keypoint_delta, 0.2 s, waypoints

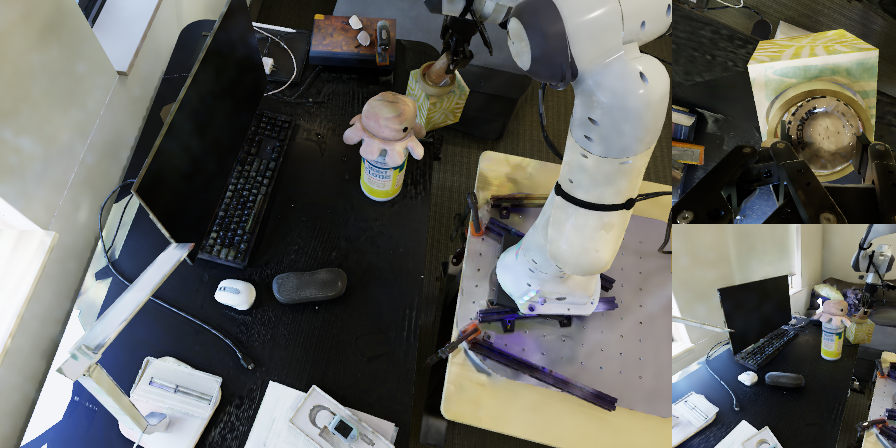R 260 978 914, -13 99 -2, 21 1 -98, 44. Camera 1161, -1 90 44, 100 1 0

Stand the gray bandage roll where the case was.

R507458497506499459489498535
